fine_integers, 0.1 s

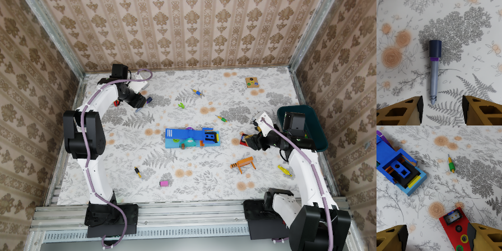R 264 -252 152, 57 49 -66, 66 -76 1, 56. L 486 223 98, 39 -24 -89, -64 -77 -7, 37. Camera -138 -9 939, 49 1 -87, -3 -100 -2
26383,-25217,15214,-24619,-9224,-11175,5576,48634,22280,9817,27798,-10276,7094,3702

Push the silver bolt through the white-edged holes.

26401,-25212,15219,-24612,-9218,-11185,5612,49907,22497,7687,27288,-10779,6487,3724
